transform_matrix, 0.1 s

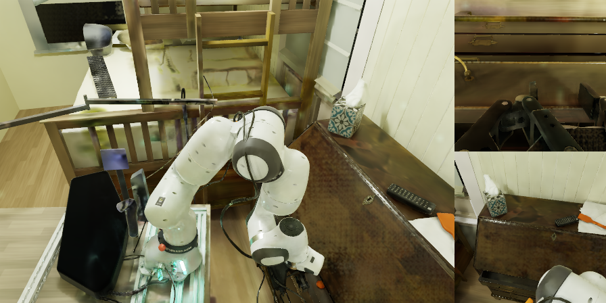R 414 -68 -32, 22 4 -97, -19 98 0, 49. Camera 129 -658 1015, 3 80 -60, 100 -4 0
matrix: -0.957 -0.188 0.220 0.414 -0.183 0.982 0.043 -0.068 -0.224 0.001 -0.974 -0.032; gripper: 0.049

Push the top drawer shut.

matrix: -0.933 -0.204 0.296 0.454 -0.193 0.979 0.065 -0.060 -0.303 0.003 -0.953 -0.034; gripper: 0.048
